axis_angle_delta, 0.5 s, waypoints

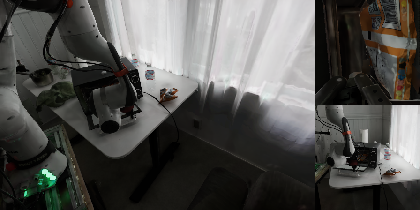R 376 225 112, 35 91 -22, -9 -20 -98, 49. Camera 178 -563 647, 41 65 -63, 82 -57 -6

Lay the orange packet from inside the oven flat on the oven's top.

position: 0.4 1.2 -1.0; rotation: 0.03 -0.32 0.95 0.8; gripper: 4.9
